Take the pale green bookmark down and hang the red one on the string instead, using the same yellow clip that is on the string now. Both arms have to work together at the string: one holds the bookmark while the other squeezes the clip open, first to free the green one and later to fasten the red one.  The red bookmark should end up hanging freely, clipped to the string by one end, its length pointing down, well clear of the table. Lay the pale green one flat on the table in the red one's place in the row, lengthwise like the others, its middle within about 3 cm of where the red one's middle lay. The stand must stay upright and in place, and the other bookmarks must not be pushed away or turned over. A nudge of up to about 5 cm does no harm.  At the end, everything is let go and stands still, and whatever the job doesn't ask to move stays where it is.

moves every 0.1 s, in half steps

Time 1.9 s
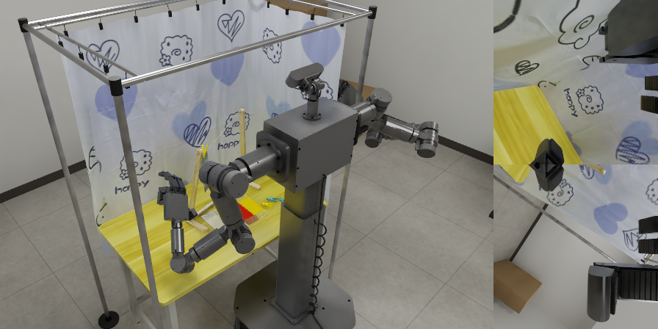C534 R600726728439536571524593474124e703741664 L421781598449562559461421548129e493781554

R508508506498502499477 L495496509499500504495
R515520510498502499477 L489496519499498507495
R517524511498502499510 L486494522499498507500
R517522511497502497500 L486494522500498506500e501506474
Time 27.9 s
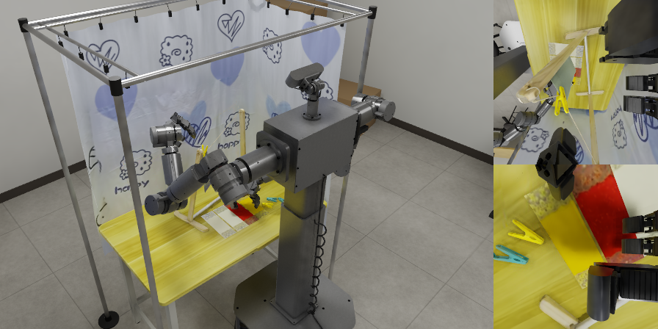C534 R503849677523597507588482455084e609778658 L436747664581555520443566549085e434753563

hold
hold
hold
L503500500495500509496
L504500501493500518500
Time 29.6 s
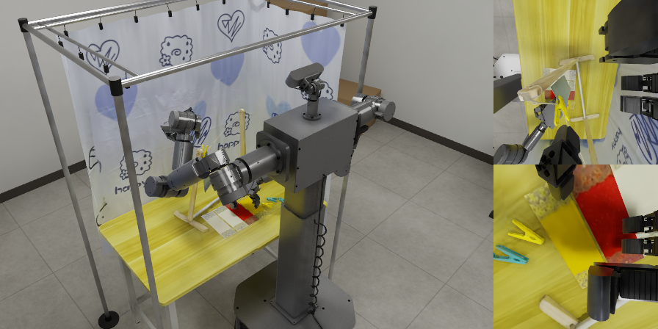C534 R503849677523597507588483455084e609778658 L438746665560580510424552540074e435745572

L506498500496500505500
L504498501498500506500
L504498501496502507500
L504500498495502506500
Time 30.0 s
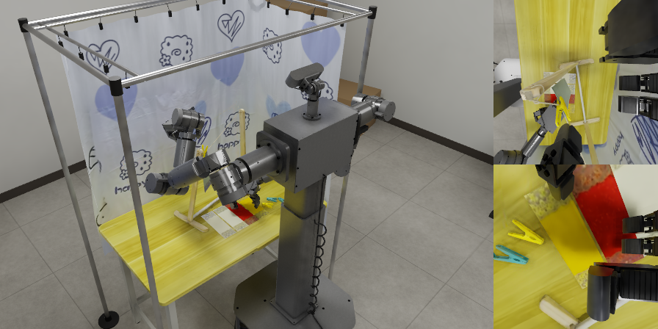C534 R503849677523597507588483455084e609778658 L439746665556583507422549539068e435743574

L504498498496500505500
L506498500498500506500
L506500500498500506500
L506500500496500505500
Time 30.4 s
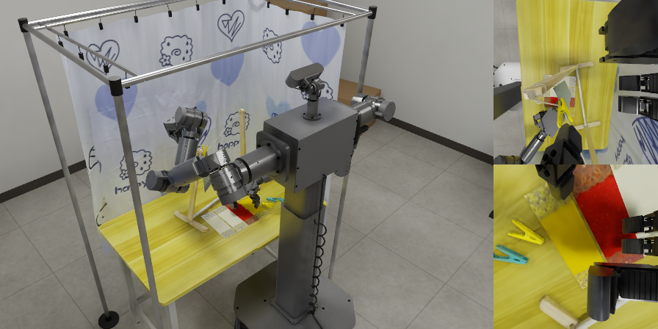C534 R503849677523597507588483455084e609778658 L440746664552585505420547538068e436742576

L503498500496500505500
L503498500498500506500
L506500500498500506500
L506500500496500505500
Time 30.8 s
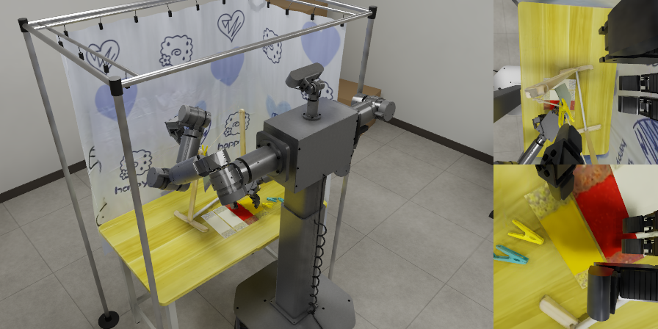C534 R503849677523597507588483455084e609778658 L441746664549587503419545537068e436741577

L506498500496500505493
L506498500496500505493
L503498500496500505500
L503498500496502507500
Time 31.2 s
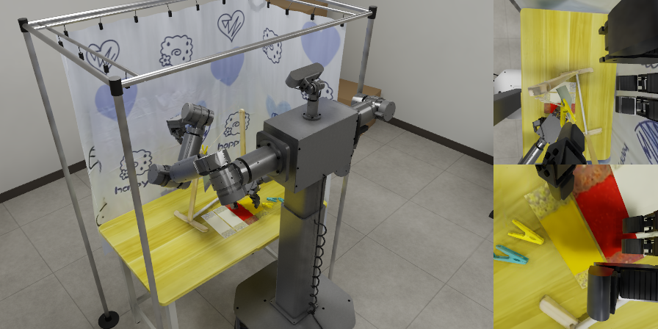C534 R503850677523597507588483455084e609778658 L442745664546589500417543536059e437739579

L506498500496502507500
L506500500496500505500
L506500500496500505500
L504500498e512504507
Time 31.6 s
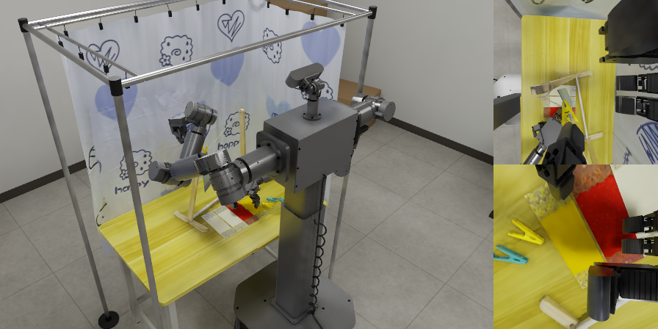C534 R503850677523597507588483455084e609778658 L443745664542591497415540535059e438738581

L504498498499500504500e512506507
L506500500
L506500500497500503500
L506498500496500505500
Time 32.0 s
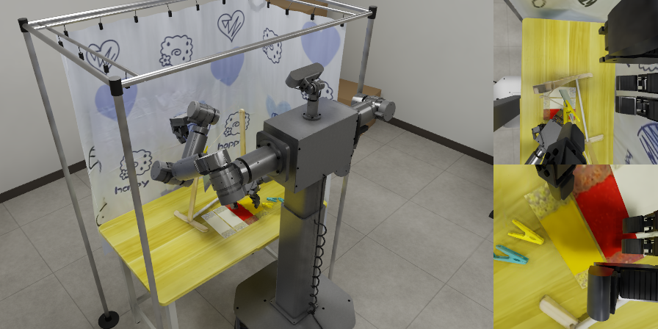C534 R503850677523597507588483455084e609778658 L444745664540592496415539535059e440739582

L506498500
L503500500497500503500
L503500500
L506498500497500503500
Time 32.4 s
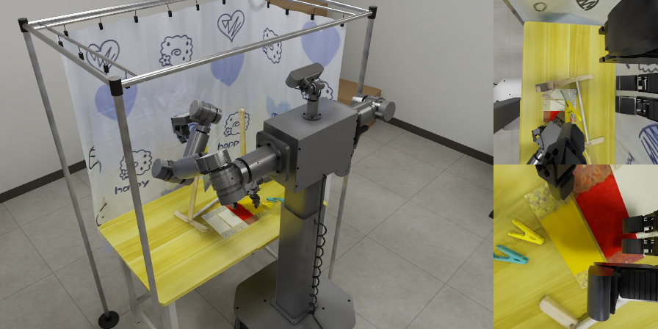C534 R503850677523597507588483455084e609778658 L445745664538593494414537534059e440737583

L506498500499502504500
L506500500499502504500
L504500498497500503494
L504498498497500503494
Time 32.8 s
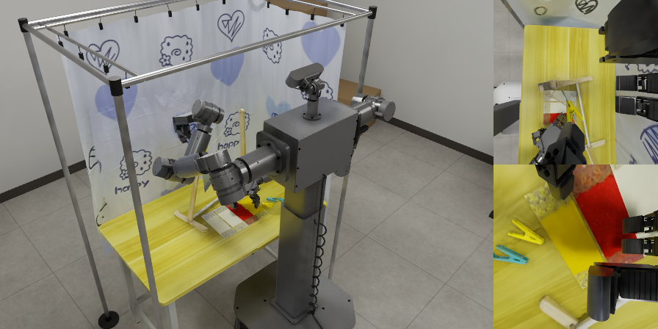C534 R503850677523597507588483455084e609778658 L446745663535593493413535534056e441737584

L506498500
L506500500497500503500
L504500498
L504498498497500503500
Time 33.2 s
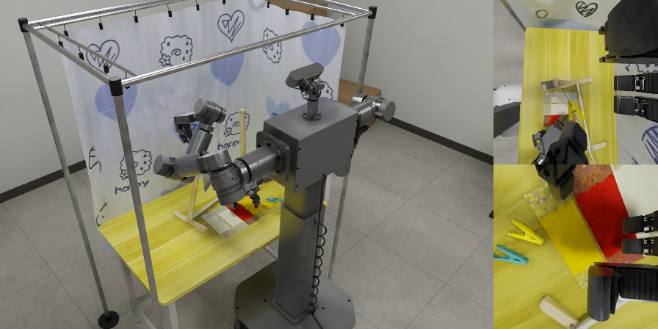C534 R503850677523597507588483455084e609778658 L447745663533594491412534533053e442736585

L504500498
L506500500499500504500
L504500498
L504498498497500503500
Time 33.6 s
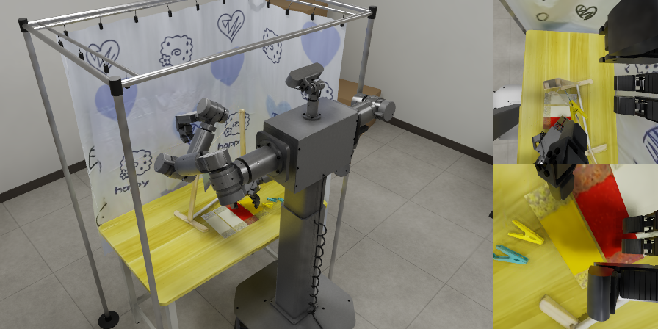C534 R503850677523597507588483455084e609778658 L448745663531595490411532533053e443735586

L503498500
L504500501497502503500
L506500500
hold
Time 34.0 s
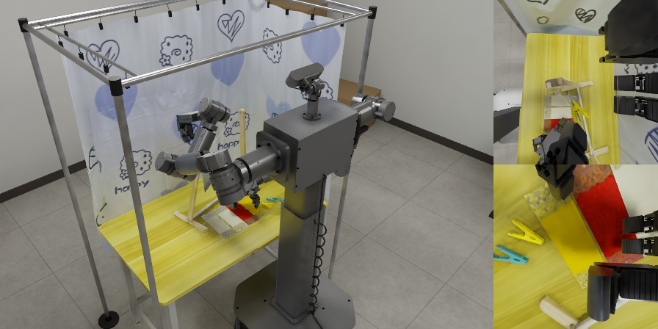C534 R503850677523597507588483455084e609778658 L449744663529595488411531533053e443735587

hold
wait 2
R500502500
R500504500
R500504500
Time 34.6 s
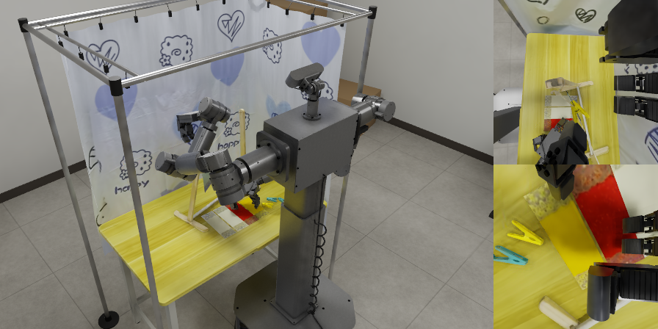C534 R503850676523597507588482455084e609778658 L449744663529595488411531533053e443735587

R500504500
R500506500
R500506500
R500506500
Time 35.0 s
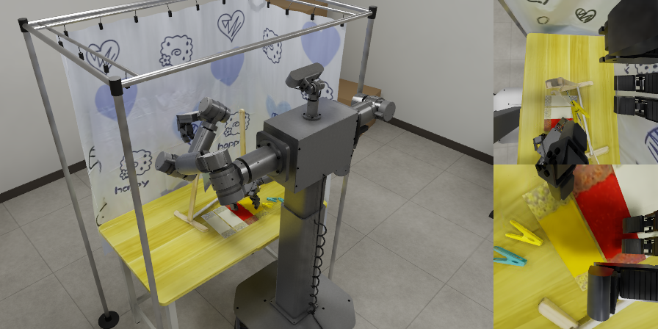C534 R503851676523597507588482455084e609778659 L449744663529595488411531533053e443735587

R500504500
R501504498
R500504500
R498504499
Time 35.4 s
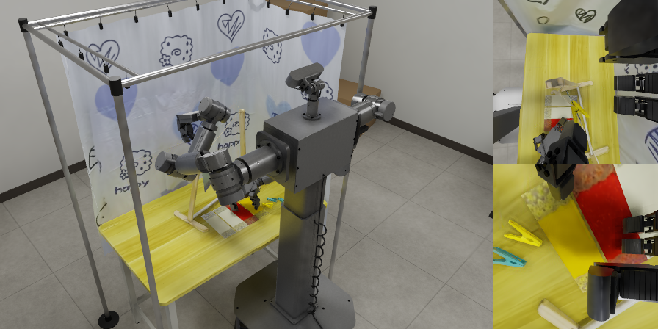C534 R503852676523597507588482455084e609778659 L449744663529595488411531533053e443735587

R500506500
R500506500
R500504500
R500504500
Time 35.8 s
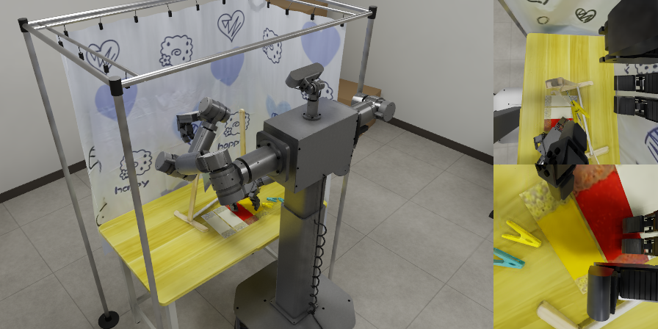C534 R503853676523597507588482455084e608778660 L449744663529595488411531533053e443735587

R500506500
R500504500
R500504500
R500504500
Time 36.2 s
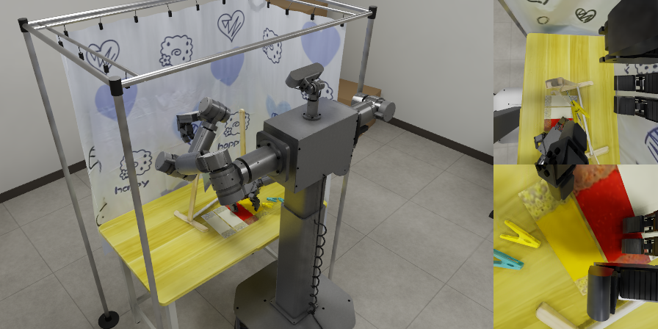C534 R503854676523597507588482455084e608778660 L449744663529595488411531533053e443735587

R500506500
R500506500
R500506500
R500500500
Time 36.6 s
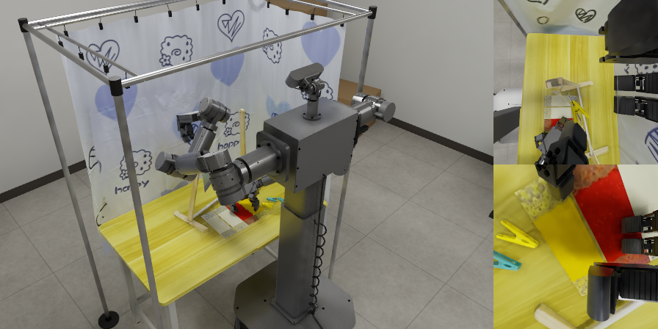C534 R502854676523597507588483455084e608777661 L449744663529595488411531533053e443735587

R500500500
hold
hold
R508500491
R515500482
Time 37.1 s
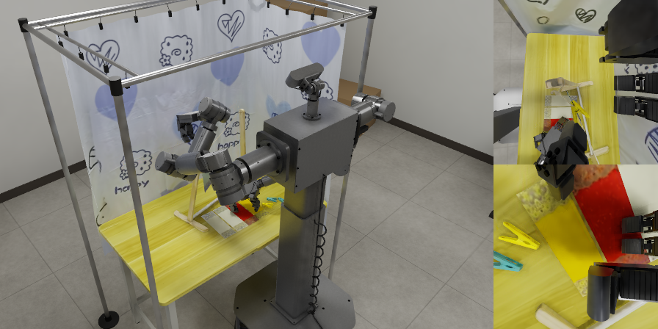C534 R503854676523597507588483455084e608778660 L449744663529595488411531533053e443735587

R519502477
R519502477
R519502477
R519500477
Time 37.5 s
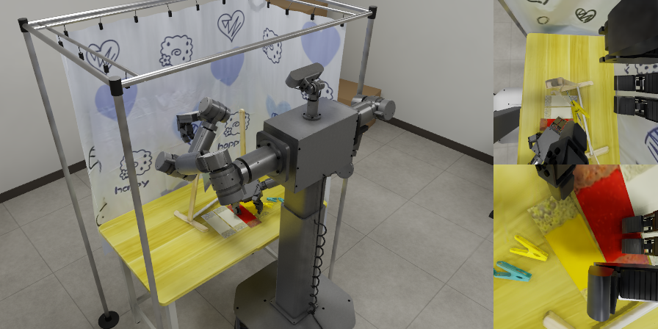C534 R507854671523597507588483455084e613779654 L449744663529595488411531533053e443735587

R519500477
R515502482
R514500483
R518500479
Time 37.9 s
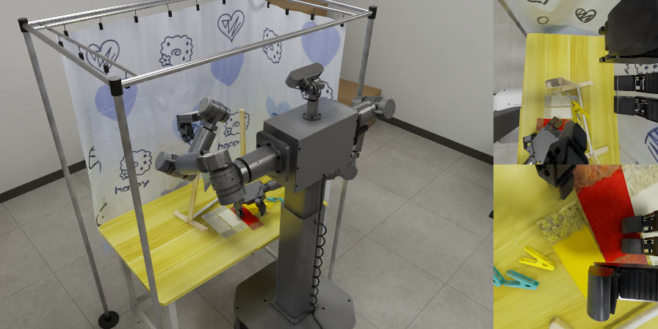C534 R510854667523597507588483455084e616779649 L449744663529595488411531533053e443735587

R519502477
R518502476
R518502476
R519502477
